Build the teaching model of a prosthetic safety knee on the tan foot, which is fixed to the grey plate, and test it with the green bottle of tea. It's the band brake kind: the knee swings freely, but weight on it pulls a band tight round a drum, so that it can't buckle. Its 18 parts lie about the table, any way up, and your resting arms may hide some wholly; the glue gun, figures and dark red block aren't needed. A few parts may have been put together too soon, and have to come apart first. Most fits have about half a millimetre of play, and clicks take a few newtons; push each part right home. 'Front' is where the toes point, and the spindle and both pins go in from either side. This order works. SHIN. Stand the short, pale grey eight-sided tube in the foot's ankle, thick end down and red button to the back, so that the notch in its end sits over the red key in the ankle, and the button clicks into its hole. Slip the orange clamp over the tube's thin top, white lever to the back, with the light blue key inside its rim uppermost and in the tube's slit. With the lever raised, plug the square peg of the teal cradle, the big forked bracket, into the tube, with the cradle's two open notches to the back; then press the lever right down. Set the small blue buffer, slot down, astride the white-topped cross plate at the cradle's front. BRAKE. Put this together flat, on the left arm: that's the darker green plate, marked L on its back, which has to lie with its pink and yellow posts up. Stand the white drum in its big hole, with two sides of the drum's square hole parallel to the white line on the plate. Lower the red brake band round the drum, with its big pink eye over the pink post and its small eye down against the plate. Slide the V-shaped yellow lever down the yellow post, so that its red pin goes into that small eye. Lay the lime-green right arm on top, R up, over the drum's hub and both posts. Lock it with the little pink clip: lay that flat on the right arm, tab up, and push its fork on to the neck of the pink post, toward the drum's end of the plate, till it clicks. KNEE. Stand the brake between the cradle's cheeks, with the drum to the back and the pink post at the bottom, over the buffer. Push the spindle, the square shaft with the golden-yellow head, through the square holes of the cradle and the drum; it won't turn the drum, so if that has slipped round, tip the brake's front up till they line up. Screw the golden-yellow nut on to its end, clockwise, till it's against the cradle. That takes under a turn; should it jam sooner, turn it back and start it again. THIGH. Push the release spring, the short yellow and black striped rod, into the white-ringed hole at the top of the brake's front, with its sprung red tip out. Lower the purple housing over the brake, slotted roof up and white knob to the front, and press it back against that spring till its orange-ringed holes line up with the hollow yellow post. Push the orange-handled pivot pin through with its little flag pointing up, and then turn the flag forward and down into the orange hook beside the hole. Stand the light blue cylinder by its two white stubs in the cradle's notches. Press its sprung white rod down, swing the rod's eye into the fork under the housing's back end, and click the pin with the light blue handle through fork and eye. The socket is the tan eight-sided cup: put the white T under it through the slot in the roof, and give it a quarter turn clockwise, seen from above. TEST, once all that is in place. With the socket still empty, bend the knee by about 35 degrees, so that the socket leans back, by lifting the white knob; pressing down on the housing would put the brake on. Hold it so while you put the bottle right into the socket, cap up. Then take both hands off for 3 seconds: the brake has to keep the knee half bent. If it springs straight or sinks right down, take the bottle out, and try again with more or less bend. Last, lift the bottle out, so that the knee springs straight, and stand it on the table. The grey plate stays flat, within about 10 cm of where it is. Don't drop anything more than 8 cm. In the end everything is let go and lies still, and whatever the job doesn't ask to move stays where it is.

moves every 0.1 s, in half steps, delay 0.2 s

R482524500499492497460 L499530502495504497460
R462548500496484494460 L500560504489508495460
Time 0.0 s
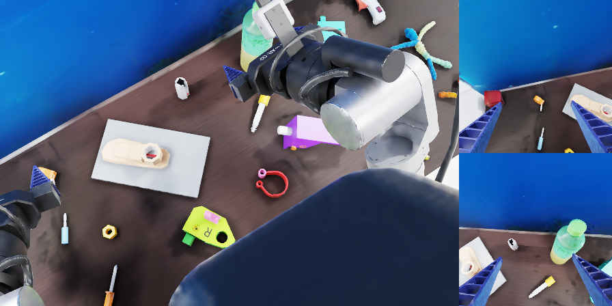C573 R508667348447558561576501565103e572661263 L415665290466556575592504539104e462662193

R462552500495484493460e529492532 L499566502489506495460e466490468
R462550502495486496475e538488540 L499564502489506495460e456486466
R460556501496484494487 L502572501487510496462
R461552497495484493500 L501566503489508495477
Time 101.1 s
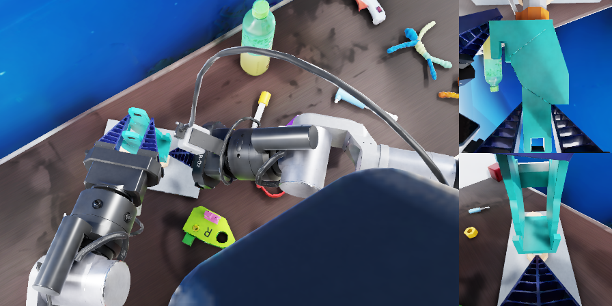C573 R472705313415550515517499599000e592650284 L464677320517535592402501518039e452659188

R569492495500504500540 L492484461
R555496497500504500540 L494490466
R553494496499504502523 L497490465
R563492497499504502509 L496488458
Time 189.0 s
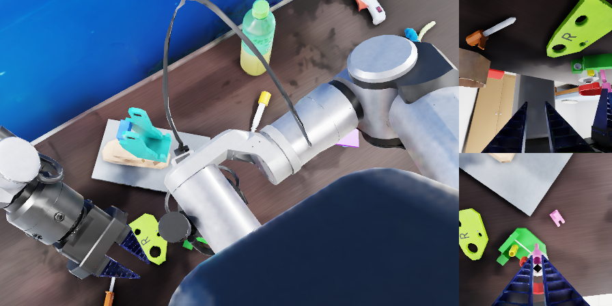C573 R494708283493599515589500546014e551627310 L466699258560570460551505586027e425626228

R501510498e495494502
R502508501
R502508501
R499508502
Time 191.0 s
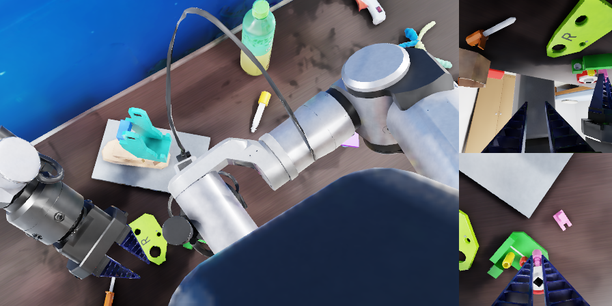C573 R494716283493599515589500546014e550630309 L466699258560570460551505586027e425626228

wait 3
R500500500500500500514
R500500500500500500507
R500500500500500500505
hold
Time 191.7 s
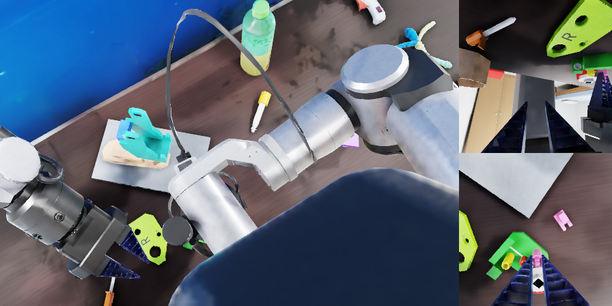C573 R494716283493599515588499547018e550630308 L466699258560570460551505586027e425626228

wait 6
R504478497
R507456495500504500500
R518456500495514502500
R529470505492520503500
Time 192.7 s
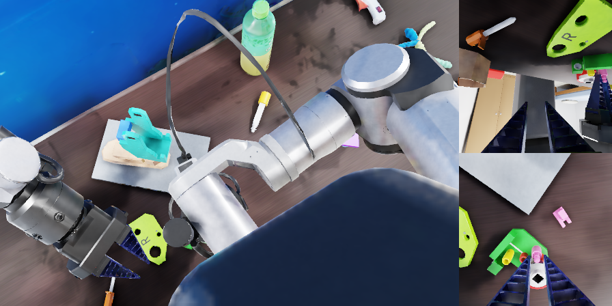C573 R495714282493599515589499546021e551629309 L466699258560570460551505586027e425626228

R544486510488530503508
R549492508485534504508
R553496510485536504505
R551494509485536504500
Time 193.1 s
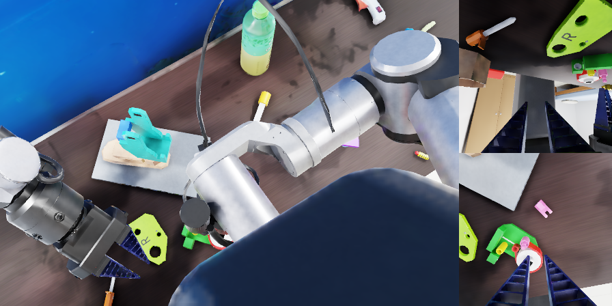C573 R500709282493599510594503534023e558628312 L466699258560570460551505586027e425626228

R551494509483536503500
R550494511483536503500e584498491
R550496511485536504500e584496487
R551496509485538504500
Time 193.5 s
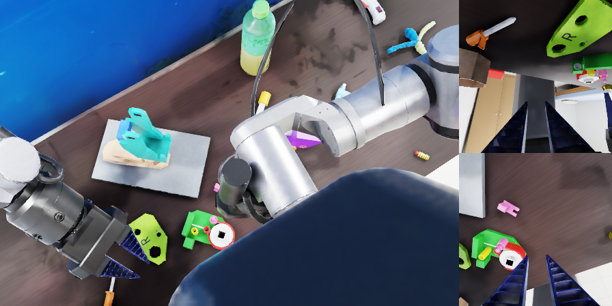C573 R511708284492600500599508508028e574626313 L466699258560570460551505586027e425626228

R551494509486536502500
R550494511486536502500
R550496511485536504500
R552496512485536504500
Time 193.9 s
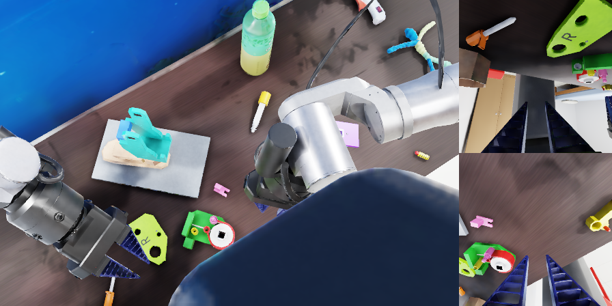C573 R522707286488599490597509478028e593622310 L466699258560570460551505586027e425626228

R554496512486538502500
R552496512486538502500
R552496512484536501500
R551496513486534502500
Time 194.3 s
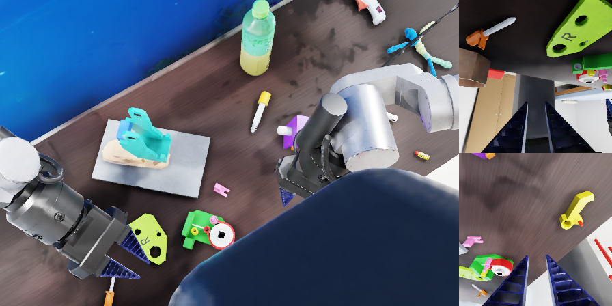C573 R532706288482597483588508452028e607614306 L466699258560570460551505586027e425626228

R534498512493522501500e533474478
R530500508493518501500e525482481
R526498506490520502500
R532502511494520499500
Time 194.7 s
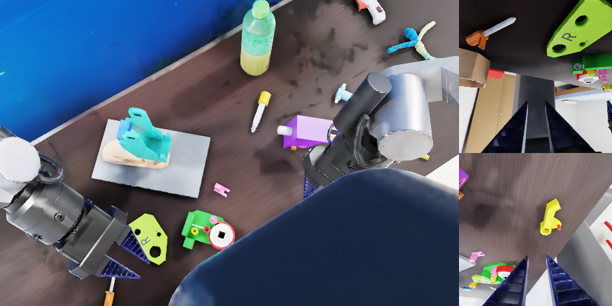C573 R540706289477595479577505436028e616607302 L466699258560570460551505586027e425626228

R521500508496512500500
R512506503497508501500
R506512505498508499500
R507514503498506499500
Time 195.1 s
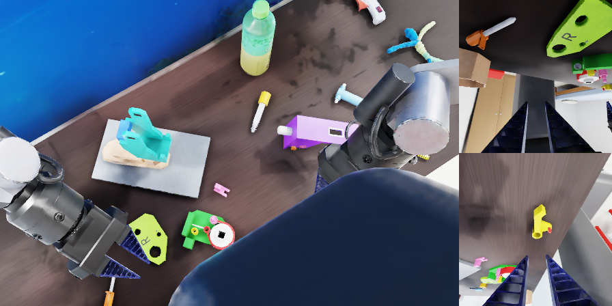C573 R545706290473593476569501427028e619603299 L466699258560570460551505586027e425626228

R504512500497504501500
R505512498497504501500
R505512498498506499500
R505510498
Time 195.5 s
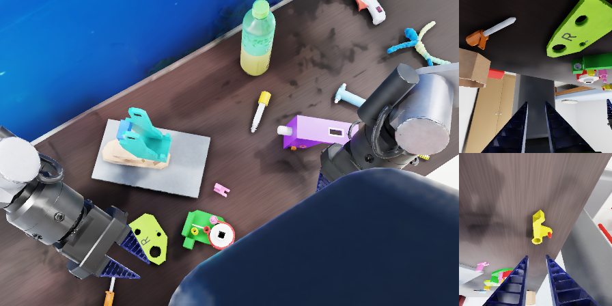C573 R546708290472593476566501425028e620604298 L466699258560570460551505586027e425626228

R503504499
hold
hold
hold
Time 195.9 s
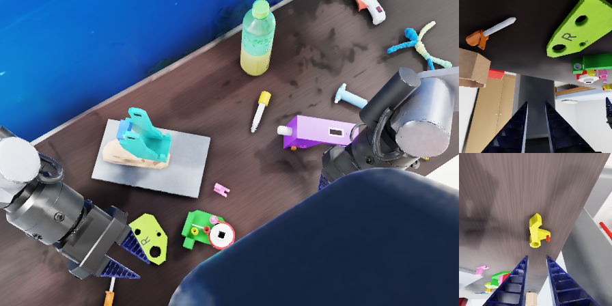C573 R547710290472593476564500423028e620605298 L466699258560570460551505586027e425626228

R494514499499502502500
R490524497
R491524496
R494512499
R496510498
R496514498
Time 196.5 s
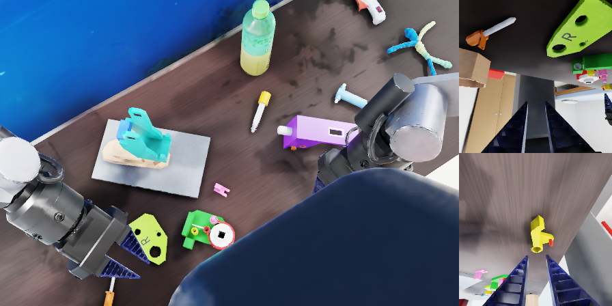C573 R545713289470592476564500423028e619608297 L466699258560570460551505586027e425626228

R497514496
R499512497
R499512497
R497512496
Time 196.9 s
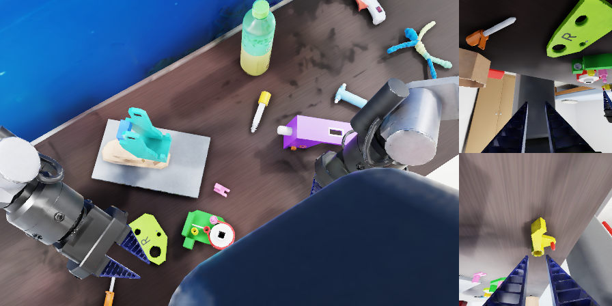C573 R544716289470592476564500423028e618611297 L466699258560570460551505586027e425626228

R496508498
R498504499500502500472
R501502503500500500472
R502500501500500500483
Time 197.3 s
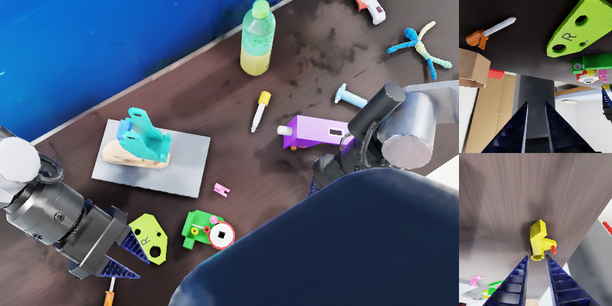C573 R543718288470592476563500423023e618613297 L466699258560570460551505586027e425626228

R502500501501500498483
R502500501501500498483
hold
hold
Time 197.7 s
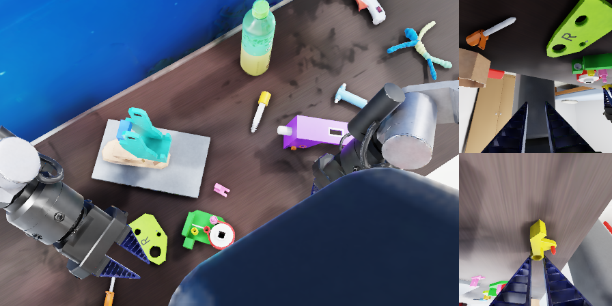C573 R543718288470593476563500422017e618613297 L466699258560570460551505586027e425626228

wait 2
R500486500 L519482516499492497500
R500472500502500501490 L535462532500484496500
R495464502 L542454542503482495500
R493474501 L526468528502488496500
R491482500507496503490 L527468526502490496500
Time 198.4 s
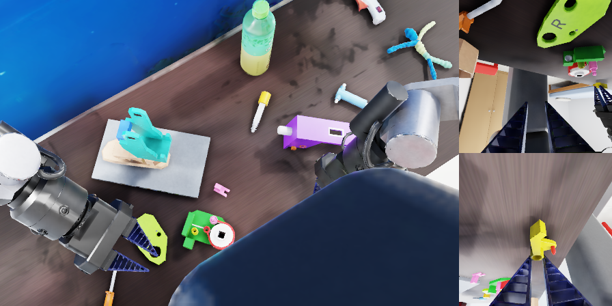C573 R544715288471593477563500423017e619610297 L471694262564568464545505589027e424625228

R490482502513492504490 L535460534501484494500
R487478500515490505490 L542454542503482495500e490480502
R489484499509494504490 L526470528502488496500e490482502
R487490498513492506490 L526470524501490498500
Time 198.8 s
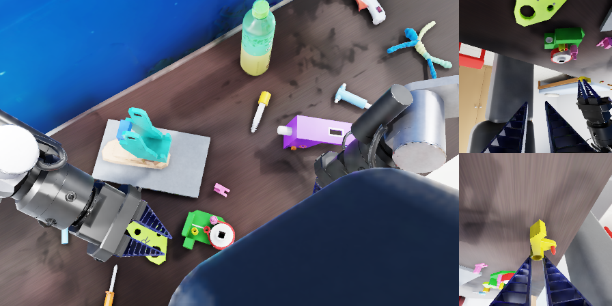C573 R543711288471594480566505425017e619607298 L477688267569566470537504593027e424624228

R488492503519490507490 L534464532500484496500
R482488496520488510490 L541452540503484495500
R488490497513492506490 L527468526502488496500
R487490496513492506490 L529468527502488496500
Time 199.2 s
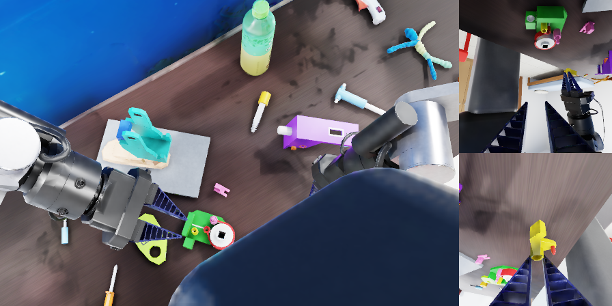C573 R541709289468594490571517431017e621606297 L485680274574564479525503597027e422621228

R486490502520488505490 L537464533500484496500
R485488495521488508490 L544458537501484494500
R478486494526484510490 L554476530503486495500
R477486493531482510490 L565496522502490496500
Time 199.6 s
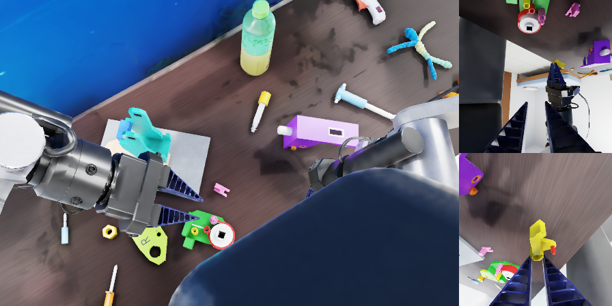C573 R539708289465594500575528440017e622607294 L492673281578561487515502599027e422621228

R473484492530482512490 L543502507
R475484492530480512490 L513502500e505512498
R477484493531480510490 Le503510495
R477486491531482510490
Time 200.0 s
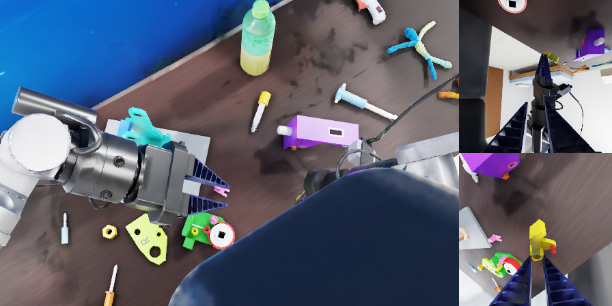C573 R535705289458589515579545459017e625611289 L501671285580560492510501600027e423622230

R478486490531482510490e516528448
R480486490529482509490
R478486494531482510490
R478486494531480510490
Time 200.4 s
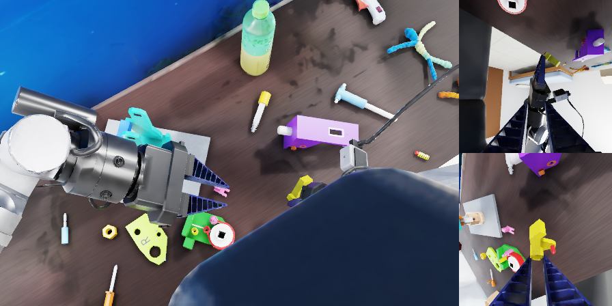C573 R530702289449581529580557483017e627616281 L501671285580560492509501600027e424623229

R482488491529480509490
R480488495531480510490e511514445
R479488492531482510490e509516440
R481488498532482511490
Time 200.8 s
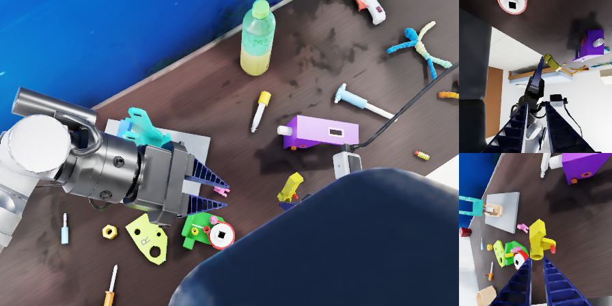C573 R526699288438568538576564510017e630619272 L501671285580560492509501600027e424623229

R481488498532480511490
R484490497531482508490
R481488498531482508490
R481488498531482510490
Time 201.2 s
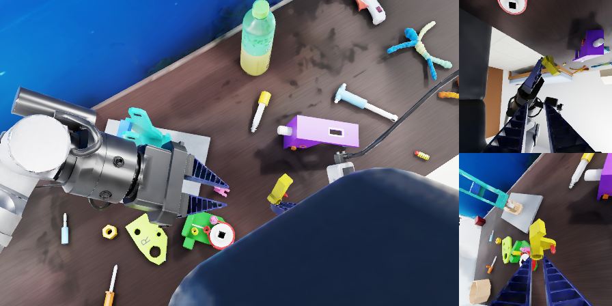C573 R521696287427553543568564536017e631622260 L501671285580560492509501600027e424623229

R485490499531482508490
R487492500531482508490
R484492501531482508490
R479488497536478508490
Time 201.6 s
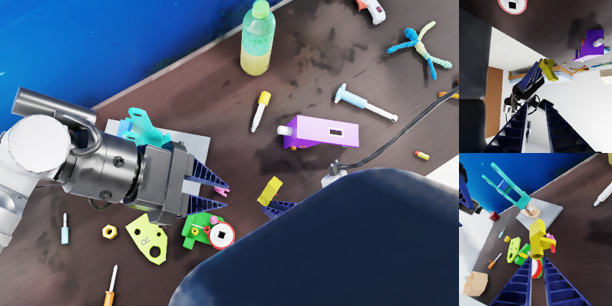C573 R517693287418537543557558558017e629625249 L501671285580560492509501600027e424623229

R478488494535478510490
R478488494533478509490
R480490495533478509490
R479488497533480509490
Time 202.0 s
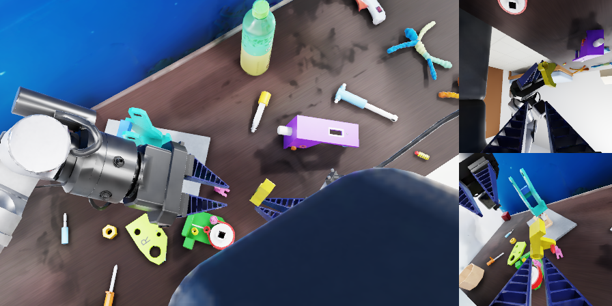C573 R513690287410521538544544579017e628628260 L501671285580560492509501600027e424623229

R479490497531480508490
R479488497531480508490
R483490499531482508490
R486492498525484508490
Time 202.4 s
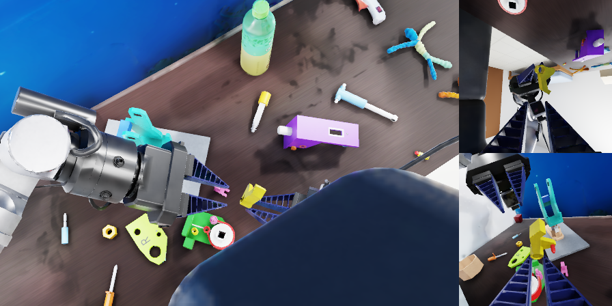C573 R509687286404506528529526592017e624631269 L501671285580560492509501600027e424623229

R487492498520488505490
R491494500512494503490
R492496498512494503490
R488494497515490505490
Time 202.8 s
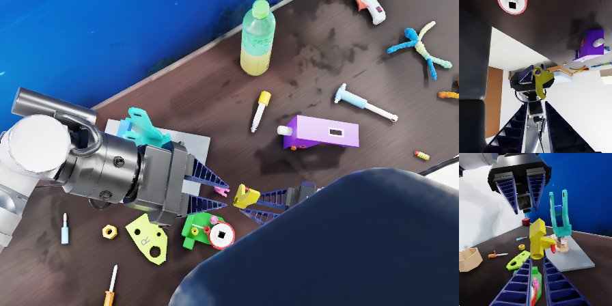C573 R506686285402498519518511598017e621633274 L501671285580560492509501600027e424623229

R487492498517488506490
R489492499515490505490
R494496499508494502490
R496498498
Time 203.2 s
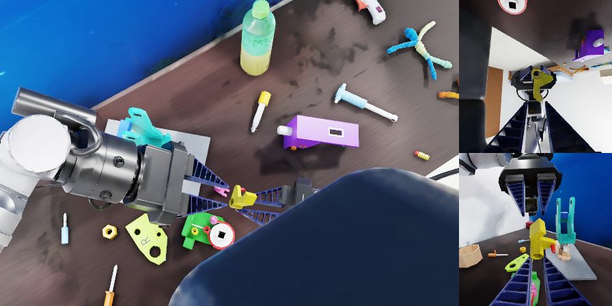C573 R505684285401493512512501599017e619634276 L501671285580560492509501600027e424623229

hold
hold
L510508498
L520514496
L522514495501498498500
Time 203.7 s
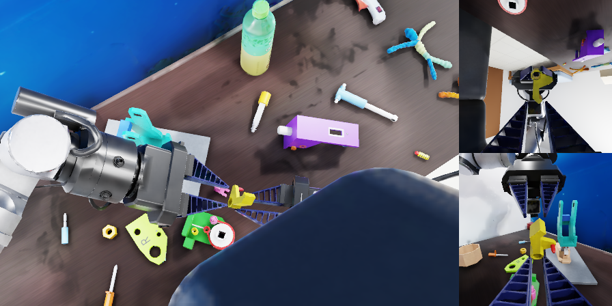C573 R504684285401493510510499599017e618635277 L501671285580560492509501600027e424623229

L513508495
L511508496
L510508498
L512510497
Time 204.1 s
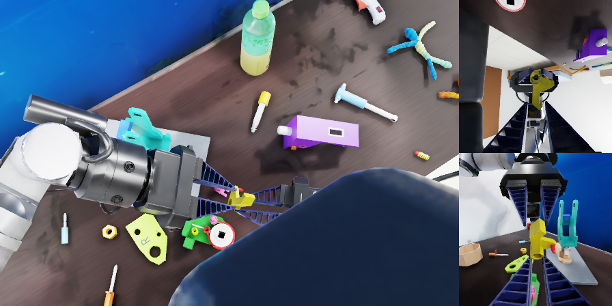C573 R504684285401493510510499600017e618635277 L504673284580559493508501600027e424625229

L512510499
L512508499
L512508499
L507506499
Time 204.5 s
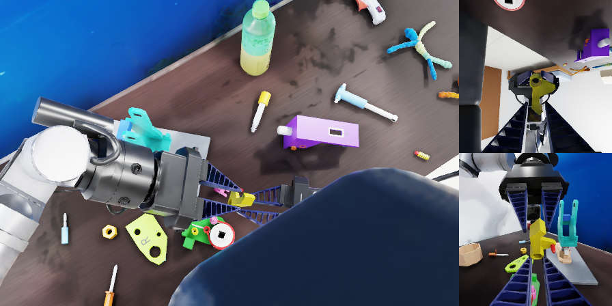C573 R504684285401493510510499600017e618635277 L507675284580559493508500600027e425626229

L504504497500500500472
L501502498500500500472
L501502498500500500485
L500500500500500500490
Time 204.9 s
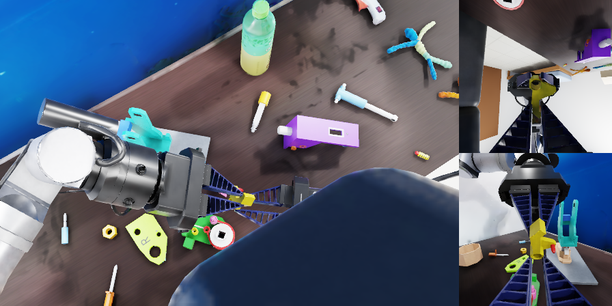C573 R504684285401493510510499600017e618635277 L508675284580559493508501600015e426626229

L500500500500500500490
L500500500500500500490
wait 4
R500500500499500502514
R502502501499500502512
R502502501500502500510
R502504501
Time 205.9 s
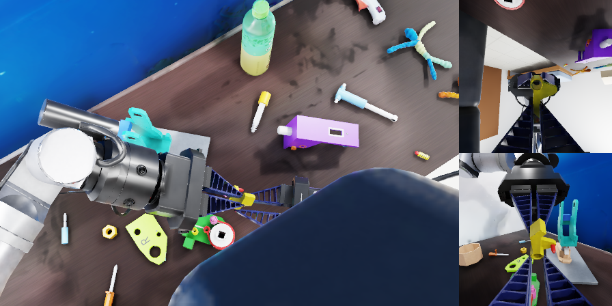C573 R504684285401492510510499600022e618635278 L508676284580559493508501600011e426626229

hold
hold
hold
hold
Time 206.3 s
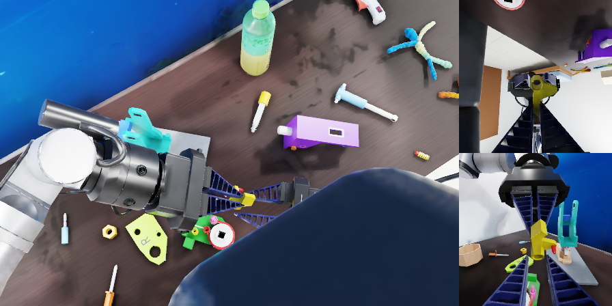C573 R504684285401492510510498599027e618634277 L508676284580559493508501600011e426626230

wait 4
R522502500 L494512495507510512490
R546504497498500499500 L485524489514520522490
R547510503487504494500 L484526483517524526490
R536510508480510490500 L484528483517524526490
R524508516473514487500 L484526483517524526490
R518508522470514484500 L483528485517522526490
